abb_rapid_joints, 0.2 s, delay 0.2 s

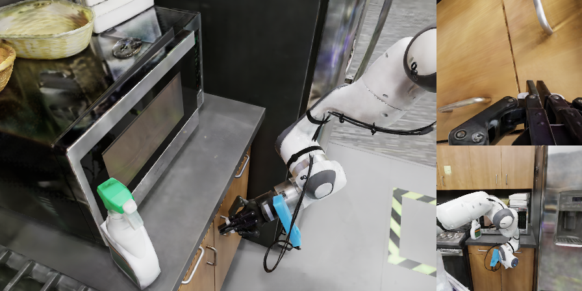R joints -33 70 23 -105 83 130 -53, 561 123 -120, 37 87 -33, 56 8 83, 7. Camera 187 468 694, 54 -47 -70, -66 -75 0
MoveAbsJ [-33.2,70.3,23.4,-104.7,82.8,130.3,-52.7], vmax, fine, tool0;
g_MoveTo 7.4;

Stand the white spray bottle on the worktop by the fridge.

MoveAbsJ [-32.5,38.9,25.3,-128.3,80.0,140.7,-54.3], vmax, fine, tool0;
g_MoveTo 27.0;
